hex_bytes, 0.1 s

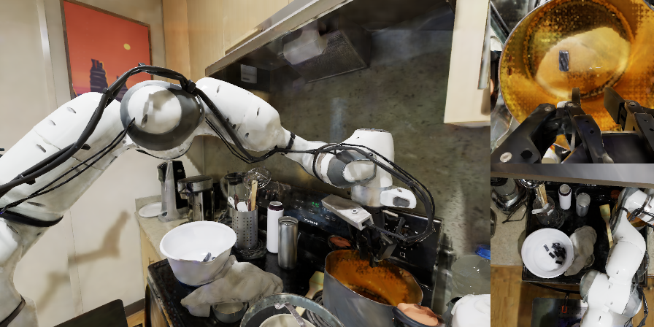R 331 326 493, 8 100 3, -21 -1 98, 27. Camera 502, 0 13 99, 100 1 0

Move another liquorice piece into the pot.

86E8687E87FB805785A9B
